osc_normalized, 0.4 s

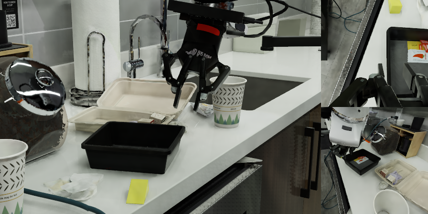R 398 377 117, -46 16 -88, 3 99 16, 35. Camera -592 232 366, 95 19 -25, 19 -98 0

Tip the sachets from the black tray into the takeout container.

[0.074, 0.020, -0.042, 0.000, 0.000, 0.000, 0.20]
